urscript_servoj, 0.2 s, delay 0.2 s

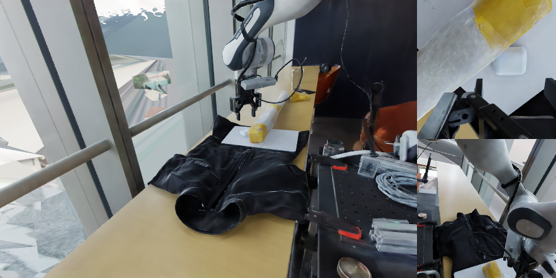R joints 5 48 -34 -89 32 128 -1, 646 -269 98, 0 0 -100, 63 77 0, 73. Camera 357 552 408, 47 -78 -42, -87 -48 -9
servoj([0.0852, 0.8391, -0.5903, -1.5615, 0.5603, 2.2410, -0.0213])
rq_move(44)

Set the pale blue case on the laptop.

servoj([0.0825, 0.8430, -0.5891, -1.5558, 0.5633, 2.2429, -0.0364])
rq_move(45)
